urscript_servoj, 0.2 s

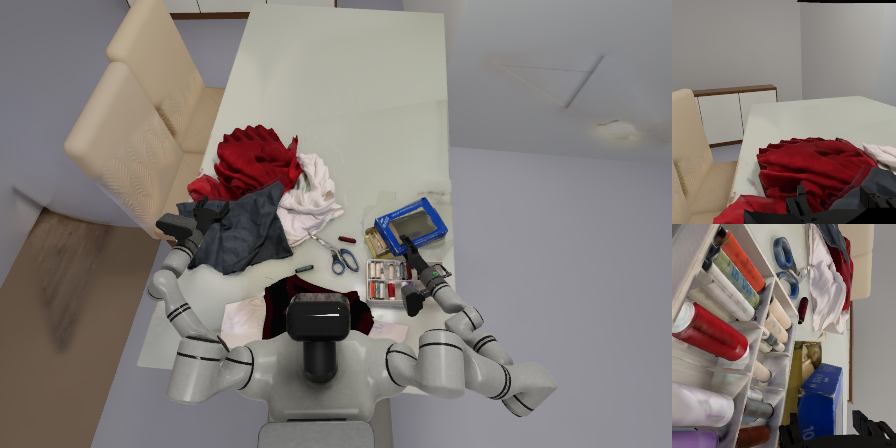R joints -12 82 -122 -100 -150 1 100, 403 -255 75, 85 33 -42, 37 19 91, 62. L joints -16 -122 41 88 119 62 -116, 519 332 168, 93 -24 -28, -26 -96 -4, 62. Camera -130 -32 1221, 47 -1 -88, -2 -100 0
servoj([-0.2022, 1.4269, -2.1255, -1.7508, -2.6182, 0.0173, 1.7505]) # right
rq_move(0) # right
servoj([-0.2761, -2.1238, 0.7177, 1.5307, 2.0708, 1.0737, -2.0273]) # left
rq_move(0) # left

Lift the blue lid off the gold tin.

servoj([-0.2307, 1.4427, -2.1643, -1.6688, -2.6355, 0.2090, 1.7416]) # right
